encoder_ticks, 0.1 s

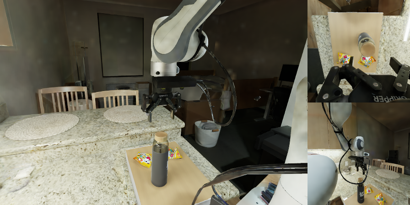R joints 24 -15 -15 -151 -6 137 31, 408 74 209, 0 -1 -100, 26 97 -1, 89. Camera -4 403 443, 78 -55 -30, -57 -82 2
2326,1879,1882,328,1983,3612,2397,89

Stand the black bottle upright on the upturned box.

done
